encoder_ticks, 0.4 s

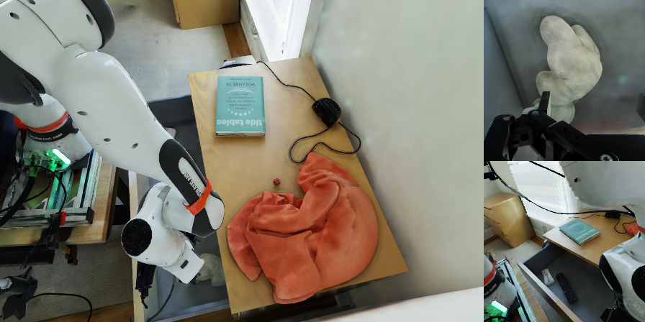R joints -35 41 -5 -125 74 164 -110, 375 -352 -90, 24 5 -97, 0 100 5, 88. Camera 479 -539 843, 4 47 -88, 100 -6 1
1652,2510,1994,625,2892,3918,793,88

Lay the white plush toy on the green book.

1643,2557,2008,668,2959,3945,747,88
